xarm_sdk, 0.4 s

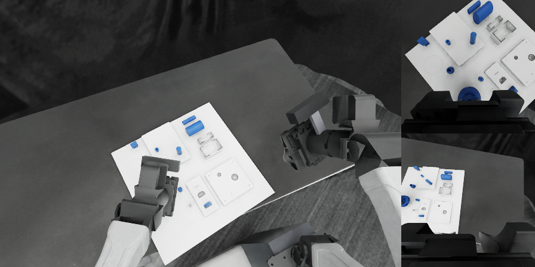R 239 -316 173, 54 11 -83, 18 -98 -1, 59. L 291 51 47, 35 -23 -91, -57 -83 -1, 30. Camera 147 0 762, 38 -18 -91, -43 -90 0
right.set_servo_cartesian([238.8, -315.9, 173.5, -179.3, -33.7, 10.2])
right.set_gripper_position(683)
left.set_servo_cartesian([291.3, 50.7, 47.0, -179.7, -24.5, -34.5])
left.set_gripper_position(342)

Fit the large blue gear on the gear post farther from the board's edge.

left.set_servo_cartesian([290.6, 51.8, 41.2, -179.7, -21.8, -34.5])
left.set_gripper_position(172)
